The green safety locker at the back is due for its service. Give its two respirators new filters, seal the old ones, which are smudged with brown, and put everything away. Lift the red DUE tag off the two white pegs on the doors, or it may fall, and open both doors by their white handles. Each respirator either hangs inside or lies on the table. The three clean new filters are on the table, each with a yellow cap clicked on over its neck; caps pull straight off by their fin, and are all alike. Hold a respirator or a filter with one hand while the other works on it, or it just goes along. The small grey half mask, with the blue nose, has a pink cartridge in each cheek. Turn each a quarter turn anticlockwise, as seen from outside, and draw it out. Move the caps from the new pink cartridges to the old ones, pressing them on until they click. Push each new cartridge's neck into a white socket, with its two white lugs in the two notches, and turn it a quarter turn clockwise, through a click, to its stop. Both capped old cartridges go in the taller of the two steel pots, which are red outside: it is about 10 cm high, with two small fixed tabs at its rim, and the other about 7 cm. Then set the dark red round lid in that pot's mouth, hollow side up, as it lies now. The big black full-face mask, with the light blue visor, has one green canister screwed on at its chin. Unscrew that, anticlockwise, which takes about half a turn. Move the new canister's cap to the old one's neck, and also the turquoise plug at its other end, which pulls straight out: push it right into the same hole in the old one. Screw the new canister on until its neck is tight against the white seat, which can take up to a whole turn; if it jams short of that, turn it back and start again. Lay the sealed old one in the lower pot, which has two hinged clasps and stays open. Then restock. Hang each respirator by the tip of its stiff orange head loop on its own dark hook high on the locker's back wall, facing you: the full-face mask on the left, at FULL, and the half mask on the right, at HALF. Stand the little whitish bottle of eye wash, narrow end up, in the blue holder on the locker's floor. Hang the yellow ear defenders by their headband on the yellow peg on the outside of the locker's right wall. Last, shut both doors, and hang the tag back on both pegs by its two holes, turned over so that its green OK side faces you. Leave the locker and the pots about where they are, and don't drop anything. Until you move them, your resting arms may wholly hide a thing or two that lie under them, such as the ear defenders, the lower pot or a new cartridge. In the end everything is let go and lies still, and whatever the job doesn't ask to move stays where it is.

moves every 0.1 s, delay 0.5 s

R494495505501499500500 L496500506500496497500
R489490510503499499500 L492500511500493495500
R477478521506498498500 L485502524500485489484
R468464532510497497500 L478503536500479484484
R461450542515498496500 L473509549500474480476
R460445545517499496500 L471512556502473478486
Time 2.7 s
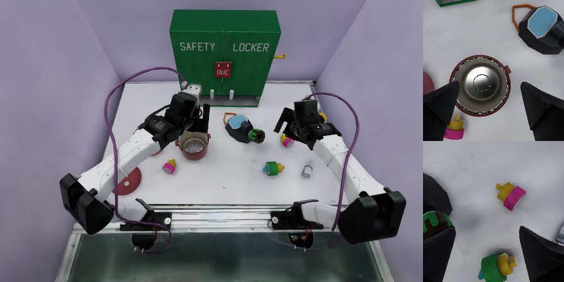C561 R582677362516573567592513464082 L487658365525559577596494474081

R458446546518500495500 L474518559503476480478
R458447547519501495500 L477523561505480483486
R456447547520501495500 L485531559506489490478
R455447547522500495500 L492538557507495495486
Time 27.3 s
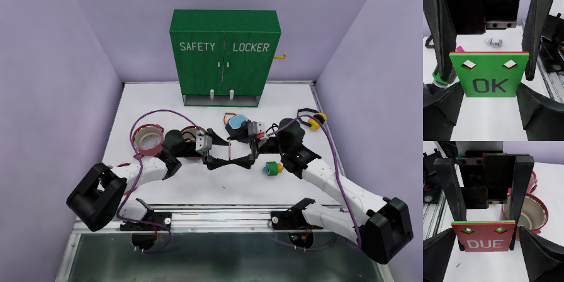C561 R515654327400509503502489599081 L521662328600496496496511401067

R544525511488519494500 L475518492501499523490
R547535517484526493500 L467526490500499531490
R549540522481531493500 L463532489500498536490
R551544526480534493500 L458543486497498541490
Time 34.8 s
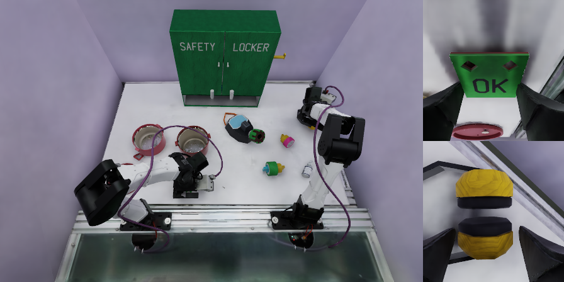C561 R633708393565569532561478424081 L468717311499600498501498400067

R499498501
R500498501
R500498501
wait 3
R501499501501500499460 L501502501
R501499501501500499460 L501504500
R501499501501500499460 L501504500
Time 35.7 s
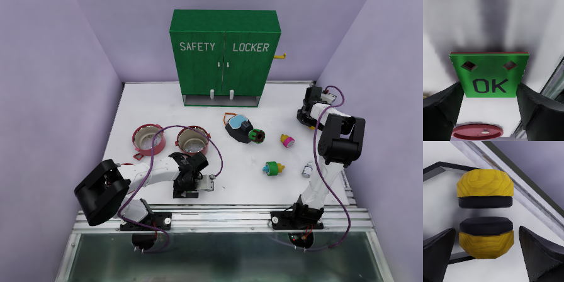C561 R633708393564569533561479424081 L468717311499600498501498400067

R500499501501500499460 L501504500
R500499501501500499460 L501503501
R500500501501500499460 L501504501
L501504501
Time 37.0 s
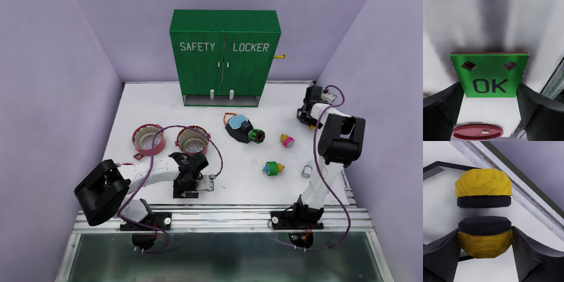C561 R633707394564569533562479424060 L468717311499600498501498400067

R500500498 L501504501
R500500498 L501503501
R500500498 L501503501
R501500498 L501504500
R500500498 L501503500
R500500498 L501503500
R500500498 L501503501
R500500498 L501504501
L501504501
L501503500
L501503500
R500500498 L501503500501499499515
R500500498 L501504501501499499515
L501504501501499499514
L501505496
L501505495497500499500
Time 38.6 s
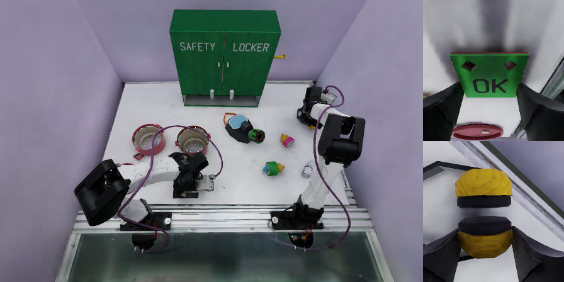C561 R633708394565568534561479424060 L468717311499600498501498400067

L501505495497500499500
L501505495497500499500
R500494498 L501499494497500499500
R500488499 L501493494497500499500
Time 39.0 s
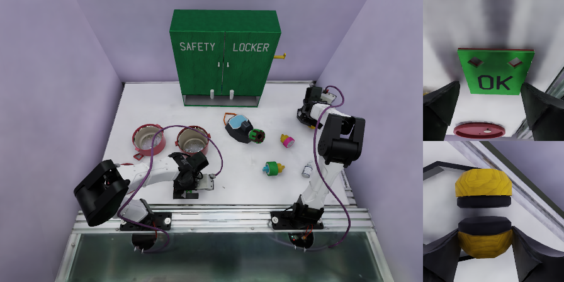C561 R633708394565568534561479424060 L468717312499600502501502400079

R499474499 L501480494497500499500
R499460501 L501467494497500499500
R497445505503499501490 L501461494497500499500
R495432512507499501490 L499459493497501500500
R488422521515499506490 L495471490496501501500
R480420525521499510490 L493481488495501503500
R467424531529498518490 L493487488495500502500
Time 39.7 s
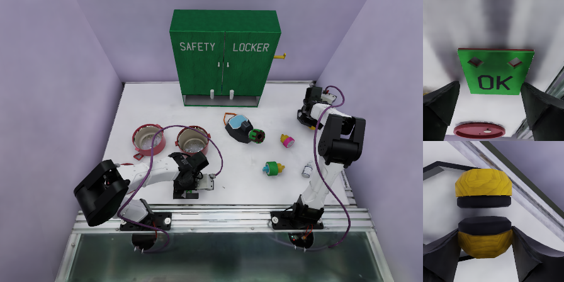C561 R633707391565570531561477424060 L468716313499600501501501400080

R457429534533497525490 L495488491496500501500
R450433539537495529490 L498489493497500500500
R448433543539494532490 L499489494
R448434545540493534490 L499490494
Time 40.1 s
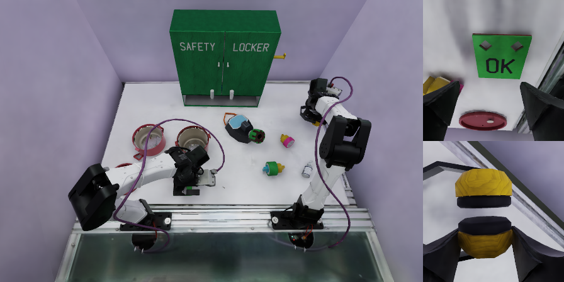C561 R633694391564571530561477424060 L469708314501600502501502400080

R448433548541492535490 L498493495
R450433550542490535490 L497497495
R453433550542488535490 L498499497
R454437547541485536490
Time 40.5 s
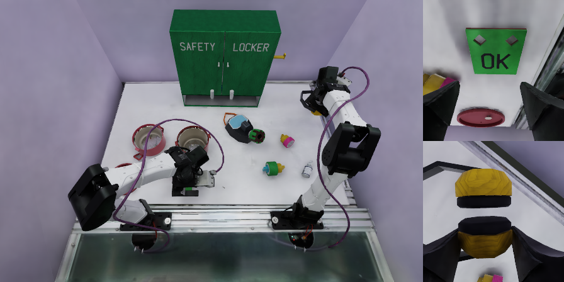C561 R625679395552573545562505422060 L468707312500600500501500400080

R457440545539483536490
R461443543538481536490
R462443542538478535490 L501501501
R464449541536474535490 L501501501
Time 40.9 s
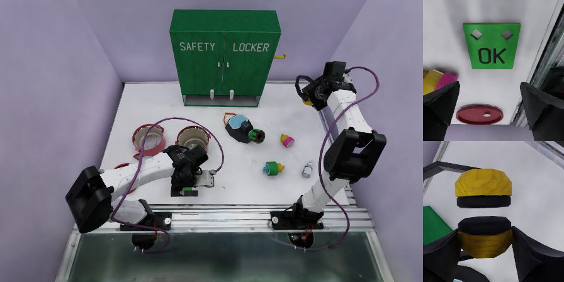C561 R612669403529570565557542430060 L468704311500600499500499400080

R465457540534471534490
R469471537530467532490
R471477531528464530490
R474480525526461527490
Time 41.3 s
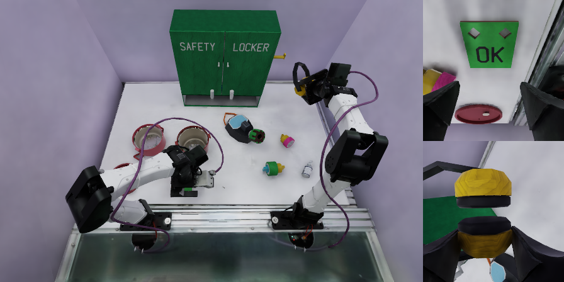C561 R603663412504556583543574448060 L468704311500600498501498400080

R478475521526460523490
R482465514526464517490
R485462505525468511490
R487460495521476506490
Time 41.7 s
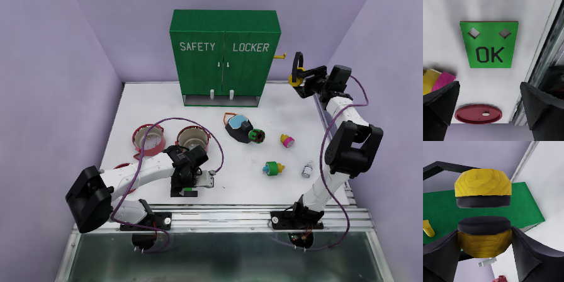C561 R597662423475535590522593471060 L468704311500600498501498400080

R490461491518482502490
R493465490515487499490
R495469492514489498490
R497472494513491498490
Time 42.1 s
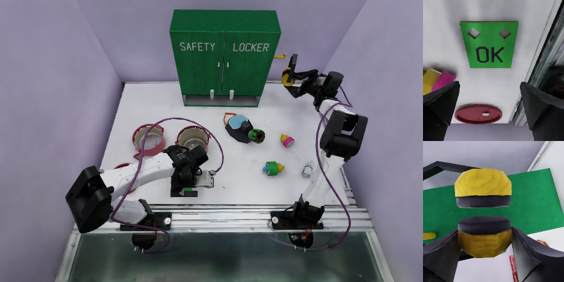C561 R593669432447516583502598483060 L468704311500600498501498400080

R498473494512492497490
R498478495511493497490
R498487495507494498490
R498496496504496499490
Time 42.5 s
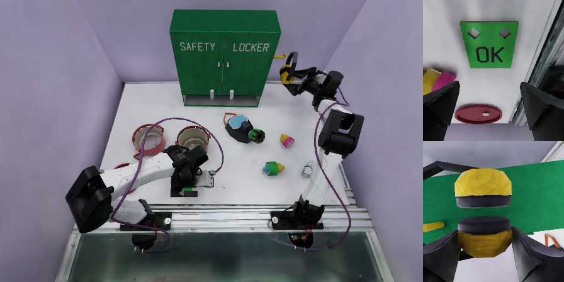C561 R591666432438507578497599489060 L468704311500600498501498400080

R498502498
R499505500
R500505501
R500503502
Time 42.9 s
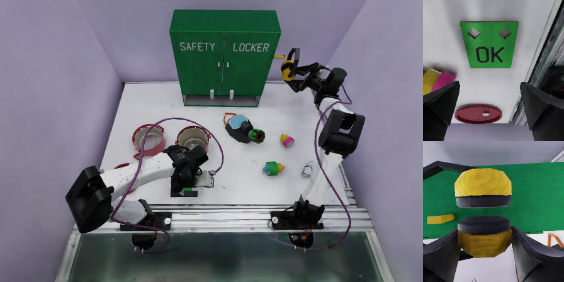C561 R591659432434501575499600498060 L468704311500600498501498400080

R500502502
R500502501
R500502501
R500502501
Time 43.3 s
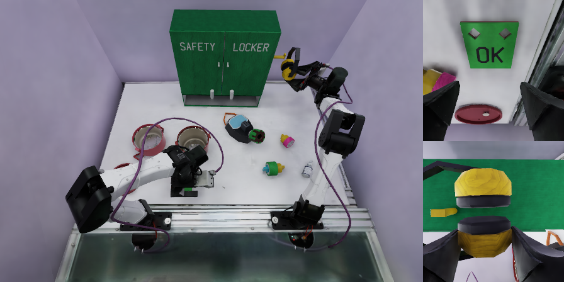C561 R590658431431499573500600502060 L468704311500600498501498400080

R500502501
R500502501
R500502501
R500502501
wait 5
R495500499
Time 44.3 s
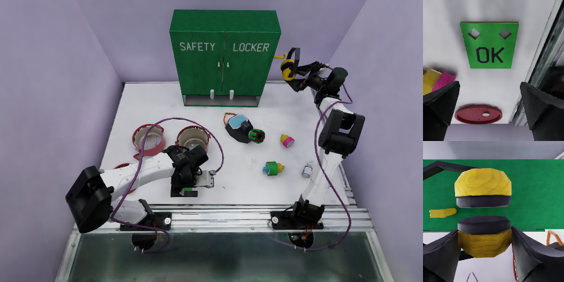C561 R590659431431499573500600501060 L468705311500600498501498400080

R491499498500499499490
R485499497500498499490
R480497496
R473496495500497499490
R468492495501497498490
R467488495503498498490
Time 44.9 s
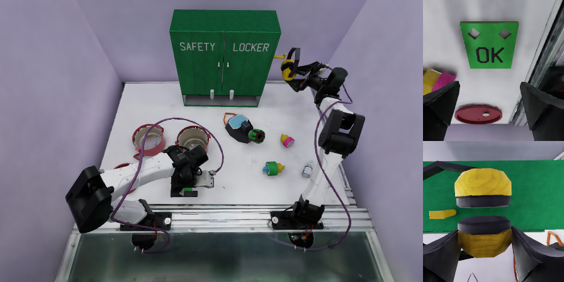C561 R590659431432500573500600500060 L468705311500600498501498400080

R468483495505499498490
R473482495506499497490
R475479495508499497490
R475483493509498496490
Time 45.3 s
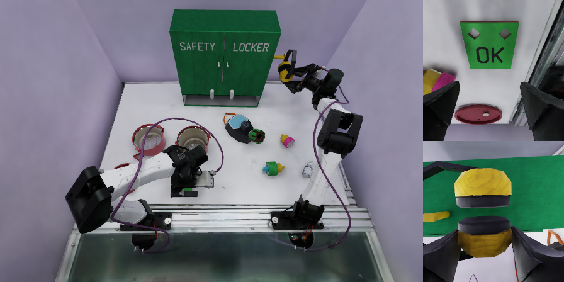C561 R586662431431502573498600496060 L468705311500600498501498400080

R474487492509496496490
R474486491509495496490
R474488491509494496490
R474490491508493496490
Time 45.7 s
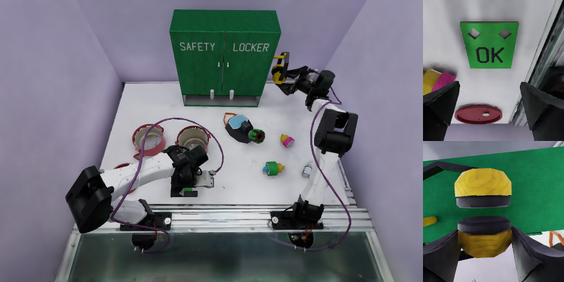C561 R581665432432504573497600492060 L468705311500600498501498400080

R474493490508493497490
R474492490507492497490
R474495490507492497490
R474496491507492496490
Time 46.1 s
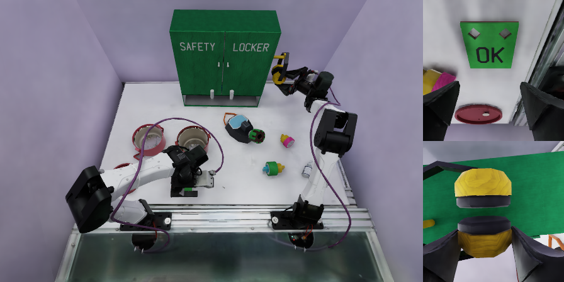C561 R581666433435504576497600493060 L468705311500600499501499400080

R474497491507492496490
R474498490507492497490
R474498490507492497490
R474498490506492497490
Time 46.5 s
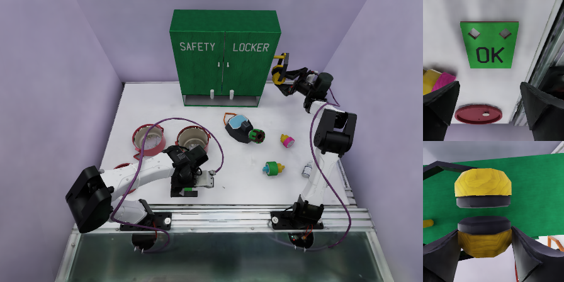C561 R581667433436503577497600494060 L468705311500600499501499400080

R474496491506492496490
R475496491506491496490
R474496491506491496490
R475496491506491496490
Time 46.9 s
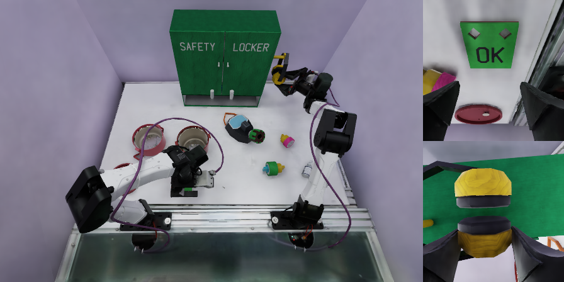C561 R581667433436503577497600494060 L468705311500600499501499400080

R475495491506492496490
R476496492506492496490
R476498492506492496490
R476499492506492496490
R476499492506492496490
R476499491506492496490
R476499491506491496490
R476499491506491496490
R476498491506491497490
R476498491506491497490
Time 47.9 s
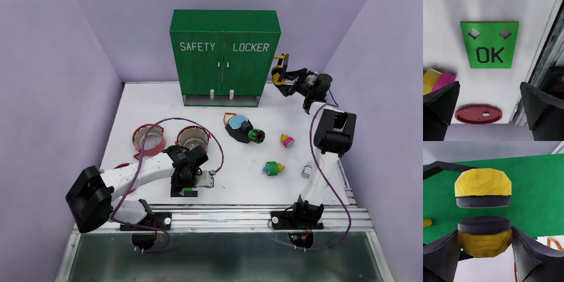C561 R581668432437503577497600494060 L468705311500600499501499400080

R476498491506491497490
R476498491505491497490
R476500491505491497490
R476501492505491497490
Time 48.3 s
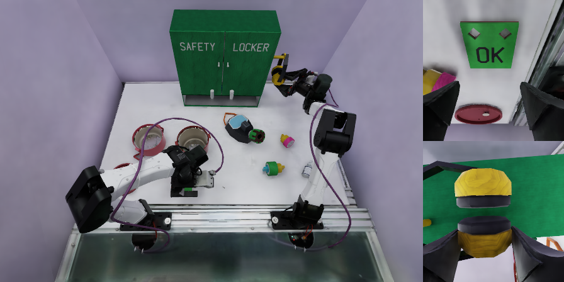C561 R581668432437502578497600495060 L468705311500600499501499400080

R476502491505491497490
R476501491505491497490
R476501491505491497490
R476501492505491497490
R476501492505491497490
R476501492505491497490
R476501492505491497490
R476501492505491497490
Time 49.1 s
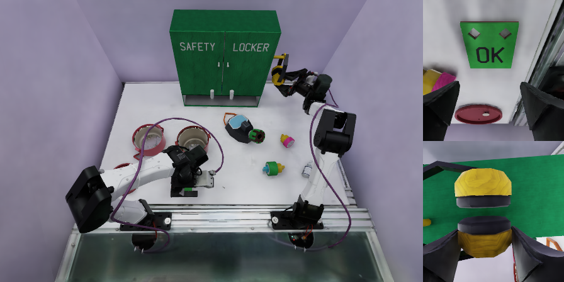C561 R581668432437502578497600495060 L468705311500600499501499400080

R476503492505491497490
R476504492505491497490
R476504492505491497490
R476504492505491497490
R476504491505491497490
R476504491505491497490
R476504491504491497490
R476503492504491497490
R476503492504491497490
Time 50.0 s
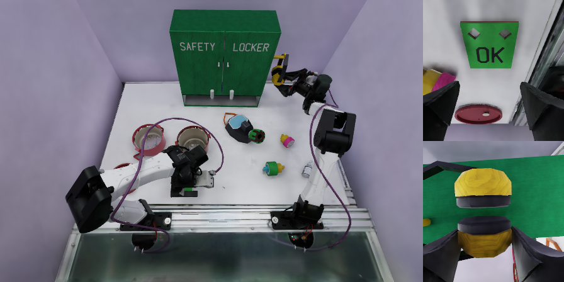C561 R581668432437502578498600495060 L468705311500600499501499400080

R476503492504491497490
R481503492504491497490
R485502492504492497490
R492502492504492497490
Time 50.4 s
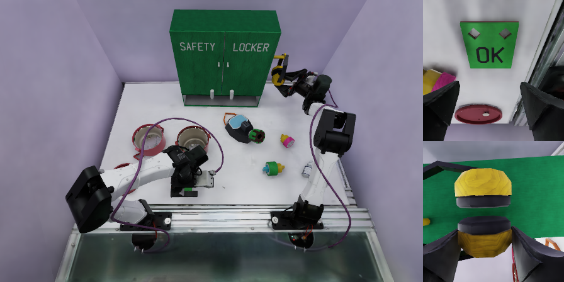C561 R581668432437502578498600496060 L468705311500600499501499400080

R499501492504492497490
R505499492504491497490
R511498492503491497490
R514491493503492497490
R516485495503495497490
R515478497503497498490
R514473498503498499490
R512469499503499499490
R510466499503500499490
R508466499503500499490
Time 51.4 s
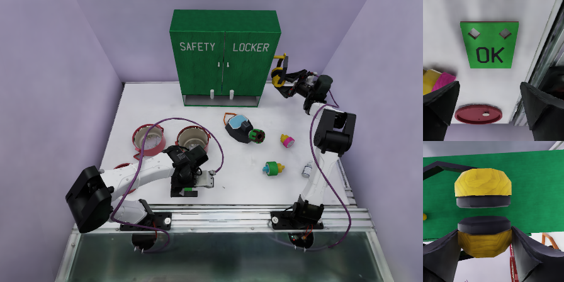C561 R581669431433502574499600496060 L468705311500600499501499400080

R506465498504500499490
R502466498504501499490
R498466498505501499490
R493467498505501499490
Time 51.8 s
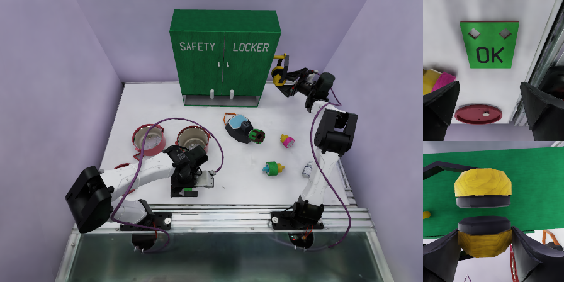C561 R582667431431503572500600496060 L468705311500600499501499400080

R488467498506501499490
R487468498506501499490
R484468497505500499490
R481470496505499499490
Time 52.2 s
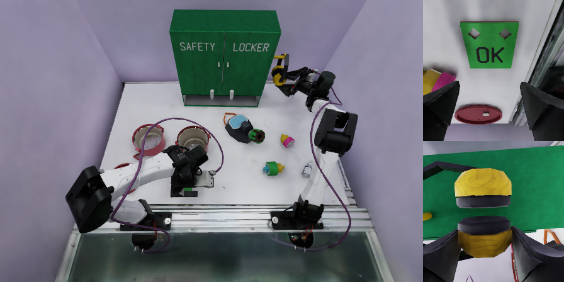C561 R582667431430504571500600494060 L468705311500600499501499400080

R478471495505499499490
R477471495505498499490
R475472494505497499490
R472472495506496499490
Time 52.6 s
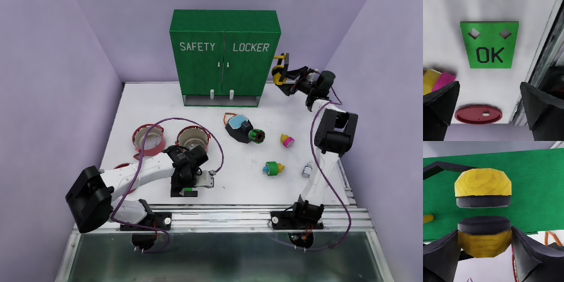C561 R582666432432504573500600494060 L468705311500600499501499400080

R472472494506496499490
R473472494505496499490
R473472493506495499490
R473472493506495499490
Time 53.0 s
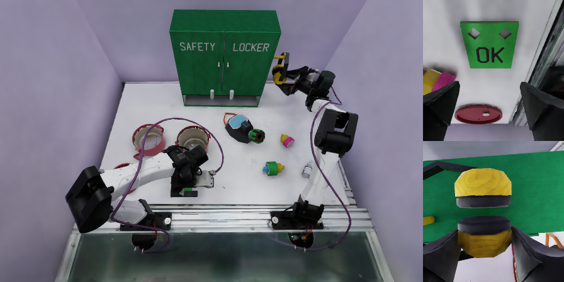C561 R582666432433504575500600494060 L468705311500600499501499400080

R473473493506495499490
R473472493506495499490
R472473493506495499490
R473473493506495499490
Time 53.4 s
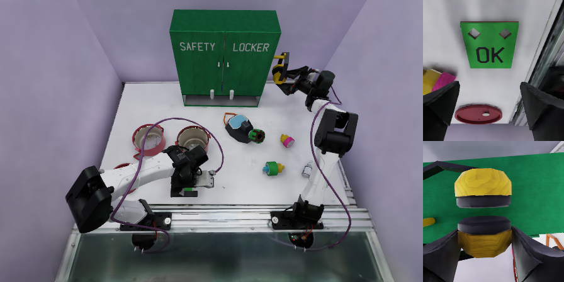C561 R582666432434504575500600494060 L468705311500600499501499400080

R477472493506495499490
R482472493505495499490
R488472493505495499490
R494473492505495499490
R501473492505495499490
R506472492506495499490
R508472492506495499490
R512471492506495499490
R515470493506496499490
R517471494505497499490
R518471496504499499490
R518471497504500499490
R516471497504501499490
R516471498504501499490
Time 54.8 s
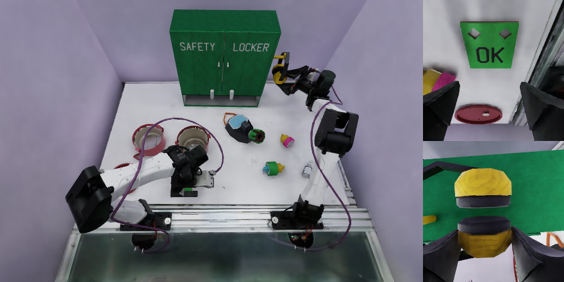C561 R582665431432504573500600495060 L468705311500600499501499400080

R516472498503502499490
R516473498503502499490
R517474498504502499490
R517475498504502499490
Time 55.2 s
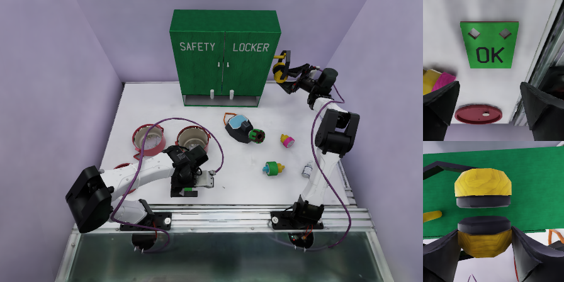C561 R582662431430503571500600496060 L468705311500600499501499400080

R517474498504502499490
R517474499504503499490
R516477499504503499490
R512482498503503500490
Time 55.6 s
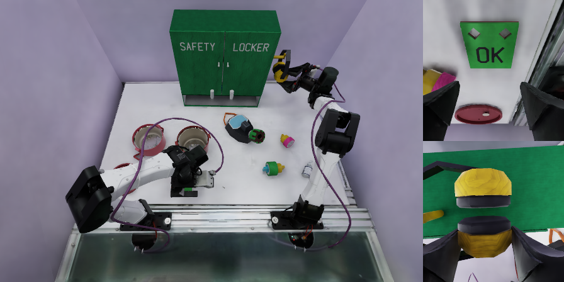C561 R582662431429503571500600495060 L468705311500600499501499400080

R506487498
R499493499
R497499500
R497502501
